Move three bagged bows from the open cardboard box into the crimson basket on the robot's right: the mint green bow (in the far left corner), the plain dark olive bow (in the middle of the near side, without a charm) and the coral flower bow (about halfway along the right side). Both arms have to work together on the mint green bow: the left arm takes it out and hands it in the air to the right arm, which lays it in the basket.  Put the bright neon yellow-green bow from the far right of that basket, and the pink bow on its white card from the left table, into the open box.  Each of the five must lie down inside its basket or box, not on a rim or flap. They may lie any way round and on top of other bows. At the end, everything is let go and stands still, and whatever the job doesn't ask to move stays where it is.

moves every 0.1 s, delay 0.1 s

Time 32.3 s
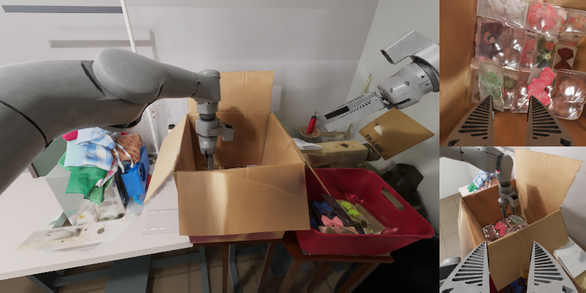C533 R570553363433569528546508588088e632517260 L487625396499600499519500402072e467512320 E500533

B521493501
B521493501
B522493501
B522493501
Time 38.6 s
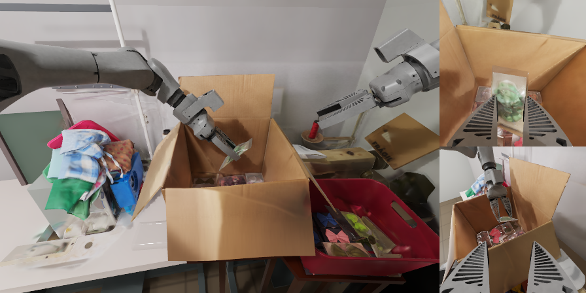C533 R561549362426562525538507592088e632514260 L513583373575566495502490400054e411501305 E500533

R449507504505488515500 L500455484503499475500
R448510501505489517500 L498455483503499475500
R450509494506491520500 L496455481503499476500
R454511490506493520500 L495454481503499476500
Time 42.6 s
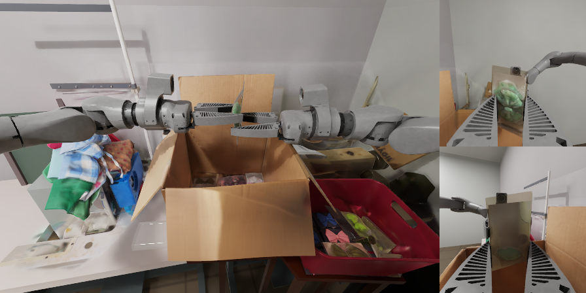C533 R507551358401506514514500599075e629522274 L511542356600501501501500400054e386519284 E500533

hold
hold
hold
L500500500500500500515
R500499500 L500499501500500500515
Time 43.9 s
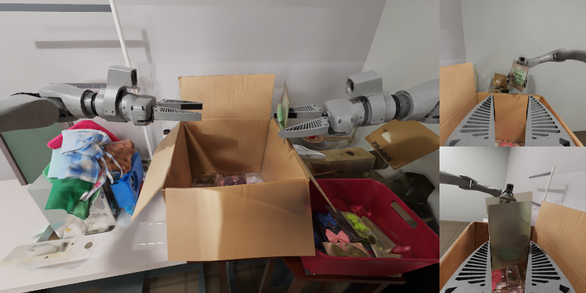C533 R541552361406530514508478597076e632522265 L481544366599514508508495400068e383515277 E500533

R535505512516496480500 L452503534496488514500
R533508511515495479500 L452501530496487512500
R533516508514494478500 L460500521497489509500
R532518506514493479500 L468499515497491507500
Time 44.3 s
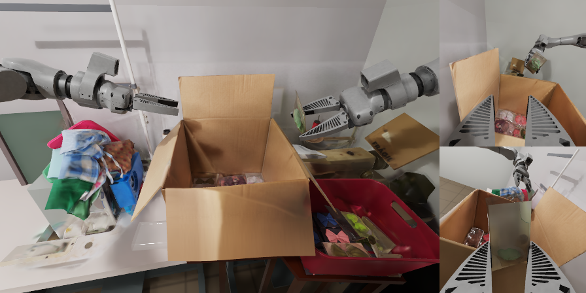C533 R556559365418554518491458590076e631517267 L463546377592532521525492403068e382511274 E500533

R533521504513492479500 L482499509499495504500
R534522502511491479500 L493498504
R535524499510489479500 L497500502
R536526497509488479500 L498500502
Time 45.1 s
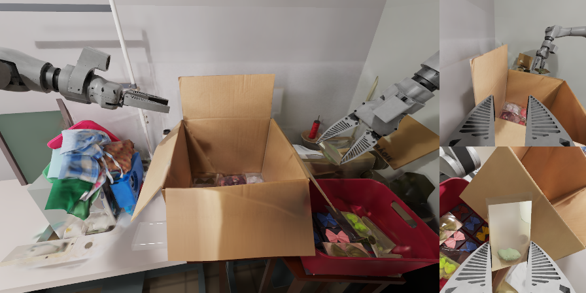C533 R585582364455588517440457567075e629511271 L459546379590535525529492405068e382509272 E500533

R527545484502482482500e498500505
R523548482501481483500
R513554480500480487500
R506557479499480489500
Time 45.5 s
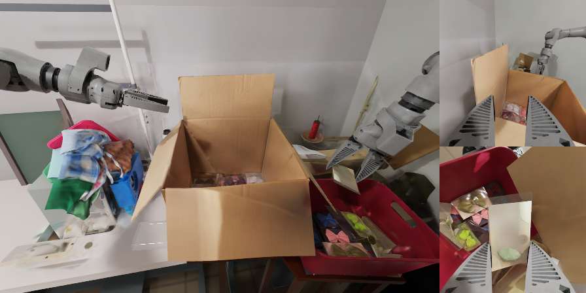C533 R598603358478597512414475544075e628513273 L459546380590535525529492405068e382509272 E500533

R497561481498480491500
R490562483499479494500
R484564487499480496500
R479564492500482497500
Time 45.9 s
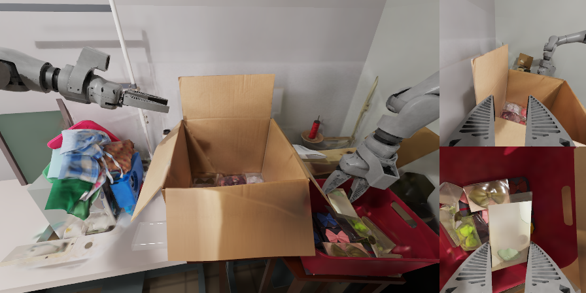C533 R596627354486599507403485517075e627520278 L459546380590535525529492405068e382509272 E500533

R483555495500487498500
R487545496500492500500
R494533497500496500500
R497524496
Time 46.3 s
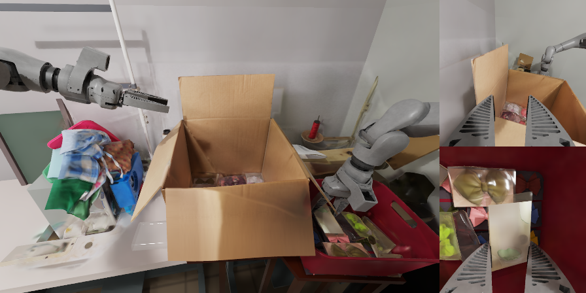C533 R591646353486599507401486504075e625526283 L459546380590535525529492405068e382509272 E500533

R499518499
R501516501
R502510501
R501504500e500506499
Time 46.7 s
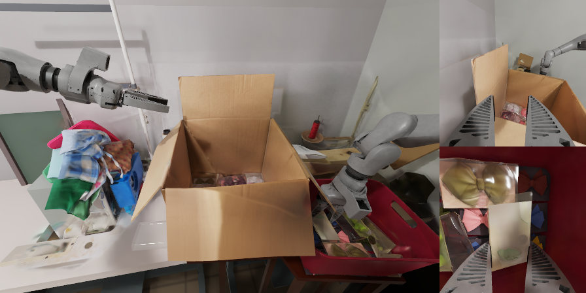C533 R591652353486599506401486503075e625528284 L459546380590535525529492405068e382509272 E500533

Re501505499
R502502496
R502501498
hold
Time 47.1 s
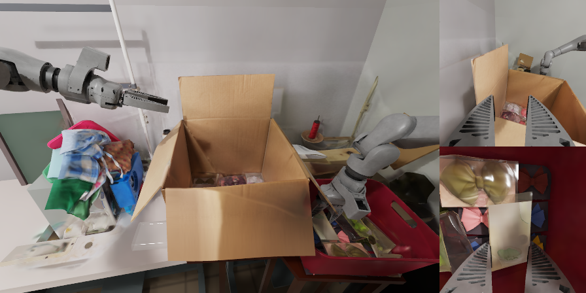C533 R591652354486599507401486503075e625529284 L459546380590535525529492405068e382509273 E500533

hold
hold
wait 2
R500500501500501500515
R500500502500500500515
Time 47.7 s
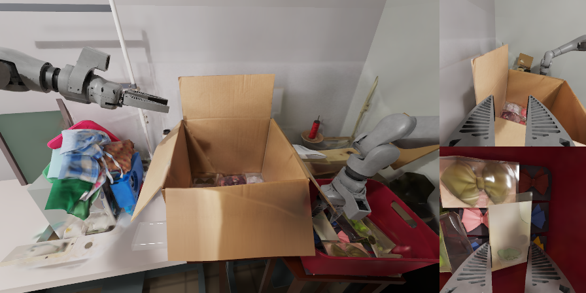C533 R591652353487599507401486503080e625529284 L459546380590535525529492405068e382509273 E500533

R497486502500500502509
R497473501
R511462502502499502500
R524458501503498502500
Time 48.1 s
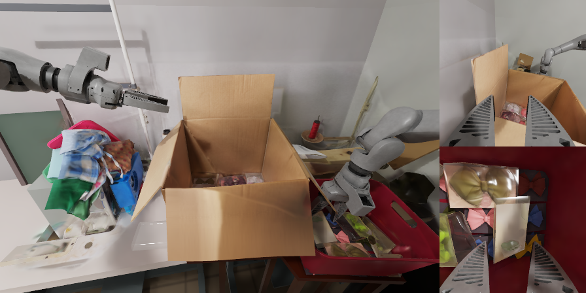C533 R593644353485599506401485502088e626528282 L458546380590535525530492405068e382509272 E500533

R542472500503499500495
R555486499503500499495
R557495494502500498492
R554499492502501498492
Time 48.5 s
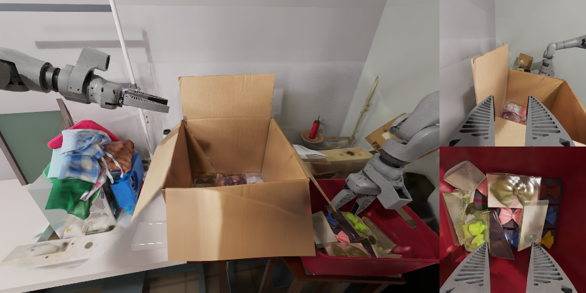C533 R614637351487599509401487499081e629527275 L459546380590535525529492405068e382509273 E500533

R542500493502501498492
R532499494501501498492
R515498498501501500492e501494496
R504499500501500501492e500493499
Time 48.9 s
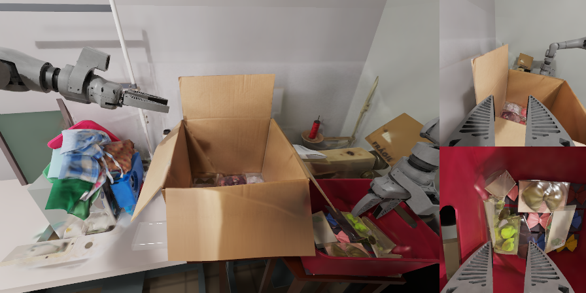C533 R629639346490599509400490500068e630528271 L459546380590535525529492405068e382509273 E500533

R498492511503500500492
R499496506501500500492
R496498502500500501495
R498499501
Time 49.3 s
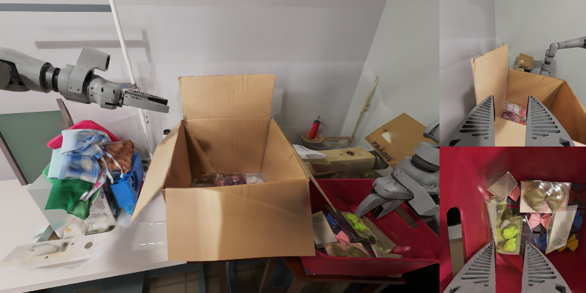C533 R628637349490599511401490500057e630527270 L459546380590535525529492405068e382509273 E500533

hold
R498500501
hold
hold
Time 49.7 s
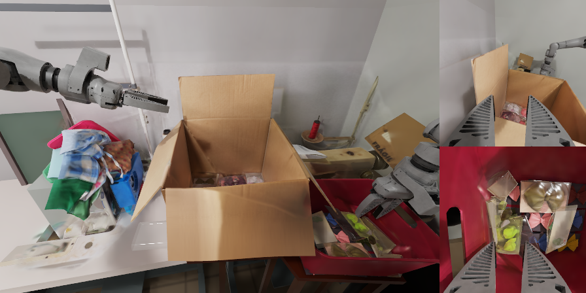C533 R628637349490599511401490500057e630527271 L459546380590535525529492405068e382509273 E500533

hold
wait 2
R497512503500503500500
R494524507500506500500
R496527505500505500500
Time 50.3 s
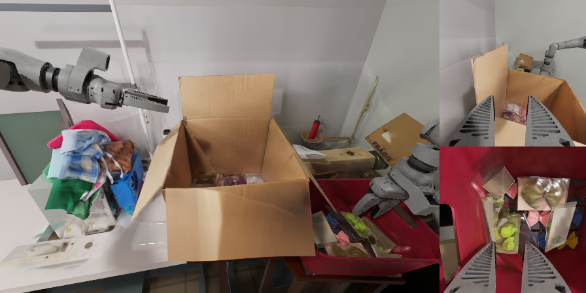C533 R626641351490599512401489504057e630528272 L459546380590535525529492405068e382509273 E500533

R498525503500504500500
R499520501e498499507
R501516499e498497507
R500507505
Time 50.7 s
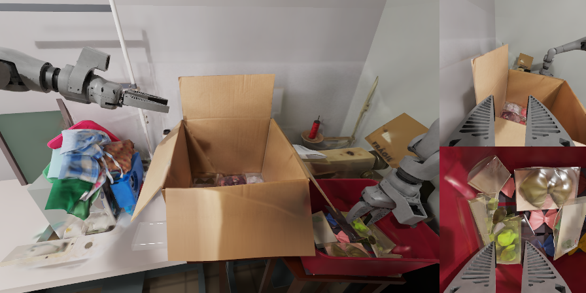C533 R626650351490599512401489508057e629529274 L459546380590535525529492405068e382509273 E500533

R499507503
R499506499
R500503498
R500501499499500500495
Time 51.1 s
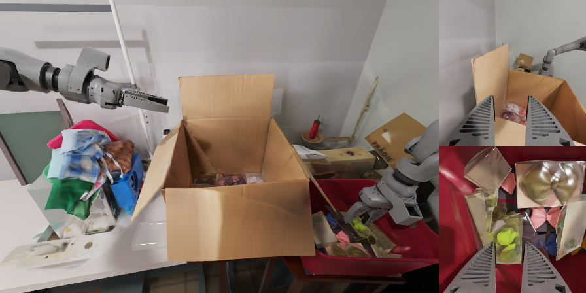C533 R626652352490599513401489508057e629529275 L459546380590535525529492405068e382509272 E500533

R500501499499500500495
R499501499500499500492
R499501498500499500492
R501500499500500500492
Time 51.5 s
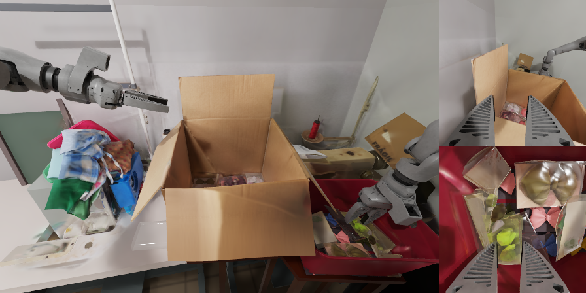C533 R625652352490599512401489508045e629529275 L459546380590535525529492405068e382509272 E500533

R501500501500500500492
R501500501500500500492
R501500500500500499492
R501500499500500499492
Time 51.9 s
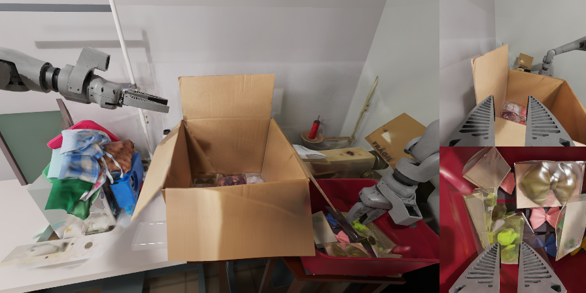C533 R626652352490599512401489508036e629529275 L459546380590535525529492405068e382509272 E500533

R499500500500500500492
R499499501500500500492
R500499501500500500492
R500500500500500500495
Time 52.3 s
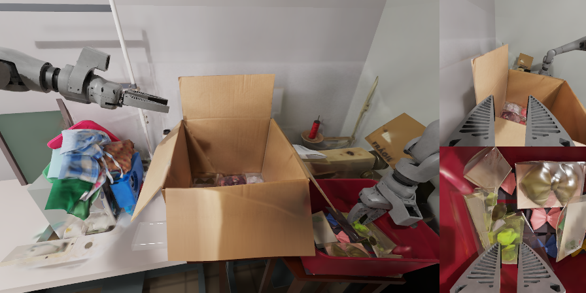C533 R626652352490599512401489508034e629529275 L459546380590535525529492405068e382509272 E500533

R500500500500500500506
R499489500
R499478500
R497466499
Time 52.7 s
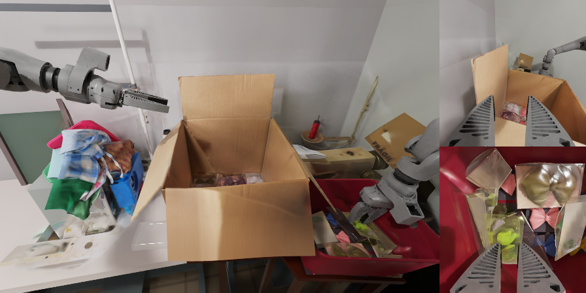C533 R626648352491599512401490508033e629527274 L459546380590535525529492405068e382509272 E500533

R495460498
R495475499
R497491501
Re500495501
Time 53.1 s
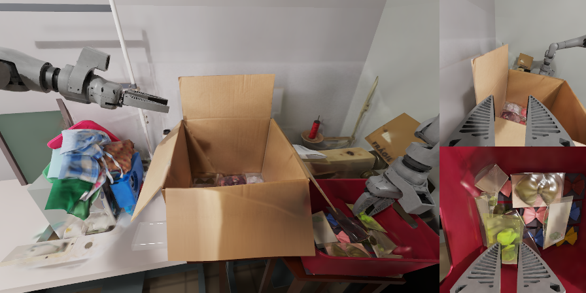C533 R625638351491599512401490508033e630525272 L459546380590535525529492405068e382509272 E500533

hold
R498497504
R498499502
hold
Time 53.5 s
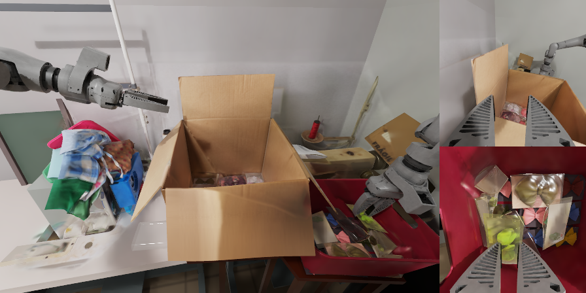C533 R625638351491599512401490508033e630524272 L459546380590535525529492405068e382509272 E500533

hold
hold
hold
hold
R494498495498494501500
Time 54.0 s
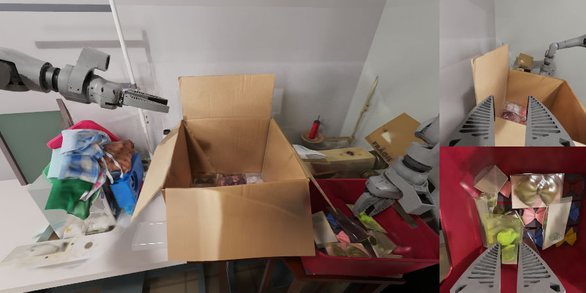C533 R625638351491599512401490508033e630523272 L459546380590535525529492405068e382509272 E500533

R489496489496489502500
R486491485494484501500
R481487484493481502500
R478475490495481503500e492474514
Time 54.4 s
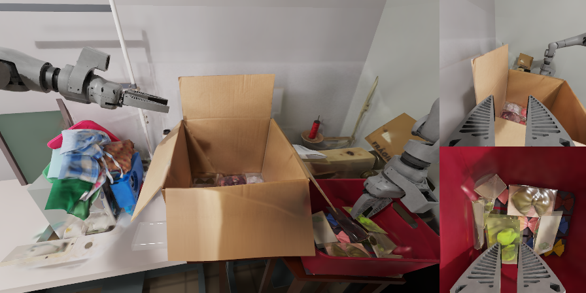C533 R617635346484599502402485488033e628519276 L459546380590535525529492405068e382509273 E500533

R476465496497481503500e491469513
R475450511501482502500
R474445514503484502500
R475443517505488502500
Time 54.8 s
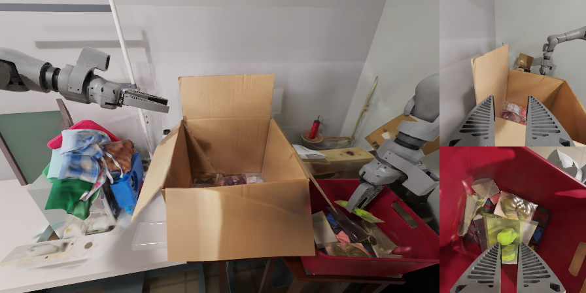C533 R607620346479598496408479467033e625510279 L459546380590535525529492405068e382509272 E500533

R476443520507491503500
R475445523509493503500
R474446526510494502500
R471448526510495503500e492474497
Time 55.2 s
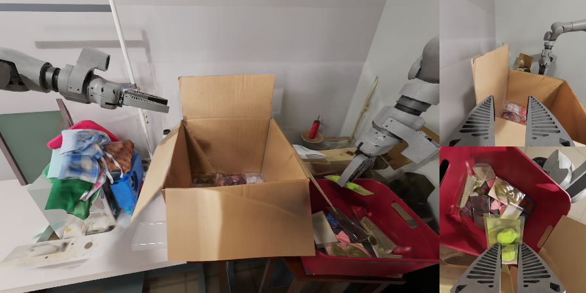C533 R594595355474597505415480452033e623499278 L459546380590535525529492405068e382509272 E500533

R467449525510496504500e491474496
R466449527511497503500
R465451526511498503500
R463455522510498503500
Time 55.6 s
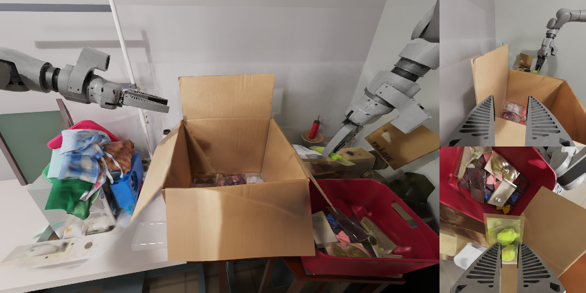C533 R578575366468593517418482445033e619490278 L459546380590535525529492405068e382509272 E500533

R461456521510499503500
R457459518508499503500e486477500
R455462516507500503500e482475502
R453467517507501501500
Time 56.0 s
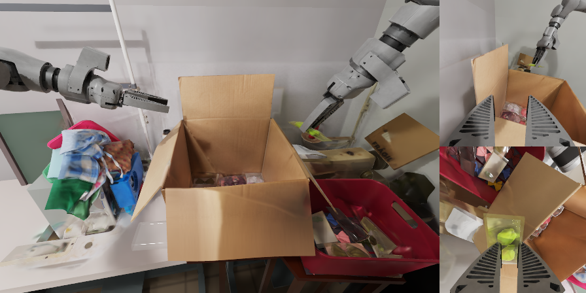C533 R559558373462588527420483442033e614483279 L459546380590535525529492405068e382509272 E500533

R450473513505501501500
R451488509502503500500
R453500508500504499500
R456515504497505497500
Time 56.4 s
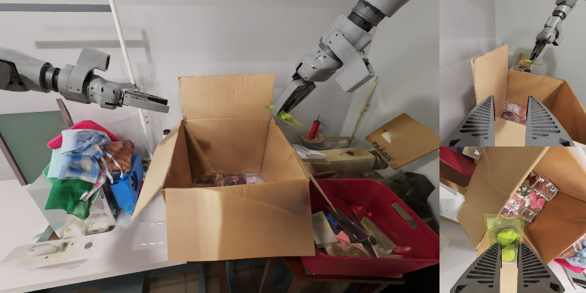C533 R538551376461587532418484445033e605476282 L459546380590535525529492405068e382509272 E500533

R459526502496506496500
R466543499493508495500
R470555496491510494500
R477562493491510493500
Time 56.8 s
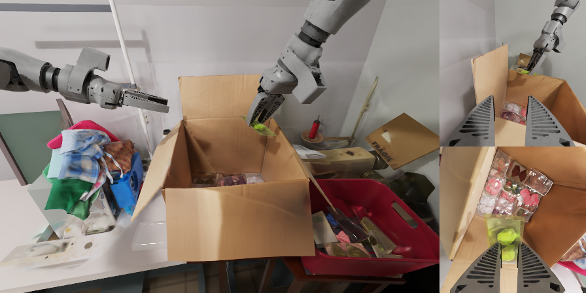C533 R522566376469591528411483457033e591472290 L459546380590535525529492405068e382509272 E500533

R482564492491510492500
R487567488491511492500
R489567488491511493500e473520527
R492567485491510493500e477526528
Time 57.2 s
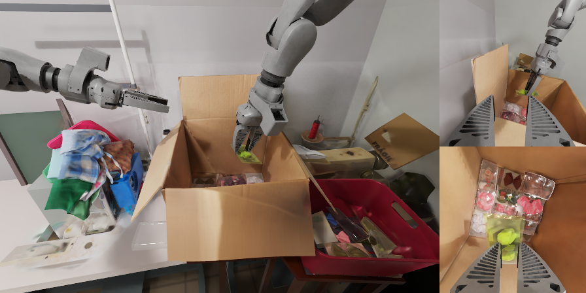C533 R516591372482596521404488475033e578475299 L459546380590535525529492405068e382509272 E500533

R492567484491511494500
R494567483492511494500
R496567483493510493500
R497565483493509493500
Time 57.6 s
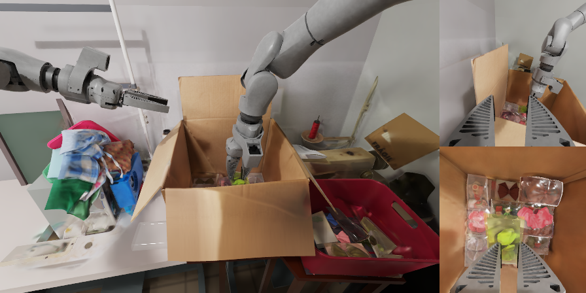C533 R512617366493599512401494492033e569487309 L459546380590535525529492405068e382509272 E500533

R498564484494508494500e487544522
R499555488496505496500e494540518
R498546490497504498500
R499533495
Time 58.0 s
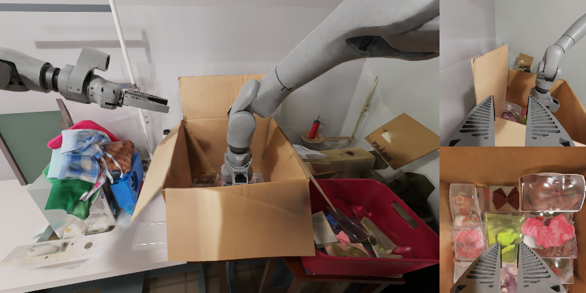C533 R512638361499600506400499501033e564499316 L459546380590535525529492405068e382509272 E500533

R501525498
R501519500
R501518501
R501511501
